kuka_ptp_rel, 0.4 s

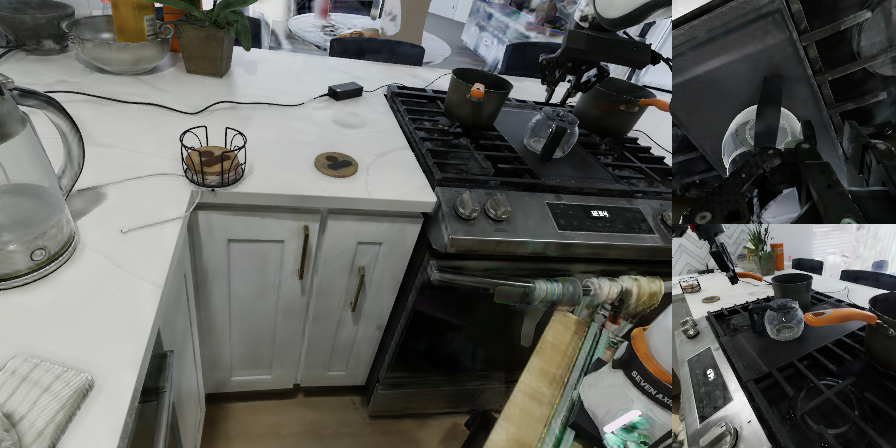R joints -8 -19 -29 -129 -22 125 39, 383 -359 194, 8 -26 -96, 91 41 -4, 24. Camera 209 635 461, 45 -64 -62, -74 -66 14

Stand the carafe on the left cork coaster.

PTP_REL {A1 -0.86, A2 2.61, A3 -2.85, A4 2.09, A5 3.04, A6 0.08, A7 -3.36}
GRIP(23.3)
